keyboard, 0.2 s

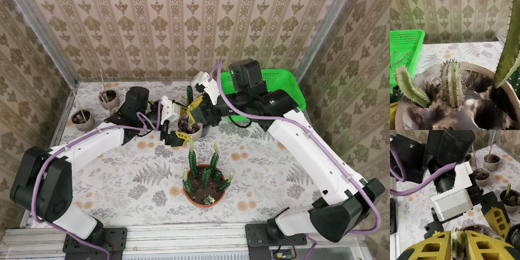R -2 495 381, -85 48 22, 32 14 94, 11. L -12 606 400, 97 24 2, 1 1 -100, 83. Camera 840, 1 84 54, 100 -2 0

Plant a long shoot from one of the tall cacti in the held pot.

R> x4 L> x11
